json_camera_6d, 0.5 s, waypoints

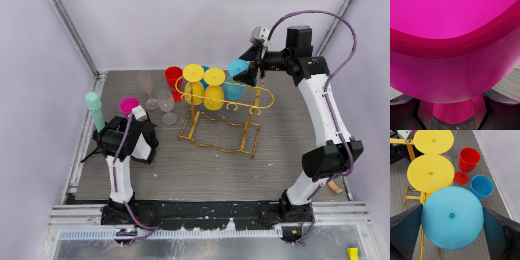R 149 -209 789, -90 -14 41, 28 -91 31, 75. L -270 -44 1098, -52 -66 54, 85 -46 25, 43. Camera 965, -2 -50 -87
{"right": {"position": [0.149, -0.209, 0.789], "rotation": [-0.330, -0.395, -0.857, 0.280, -0.908, 0.311], "gripper": 0.075}, "left": {"position": [-0.270, -0.044, 1.098], "rotation": [-0.083, -0.594, -0.800, 0.851, -0.460, 0.254], "gripper": 0.043}}

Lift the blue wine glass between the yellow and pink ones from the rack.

{"right": {"position": [0.151, -0.241, 0.784], "rotation": [-0.326, -0.286, -0.901, 0.276, -0.941, 0.199], "gripper": 0.035}, "left": {"position": [-0.258, -0.033, 1.070], "rotation": [-0.085, -0.599, -0.797, 0.853, -0.456, 0.252], "gripper": 0.046}}
